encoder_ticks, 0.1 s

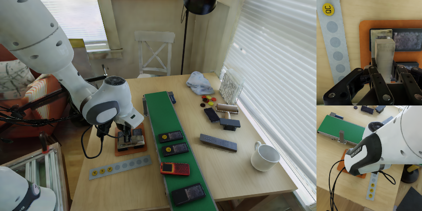R joints 18 14 -4 -153 4 166 32, 401 91 53, -1 0 -100, 36 93 0, 29. Camera 303 -359 679, 38 63 -68, 85 -53 -2
2249,2208,1998,311,2091,3936,2413,29

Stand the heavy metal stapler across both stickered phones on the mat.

2266,2222,1989,317,2082,3948,2437,15
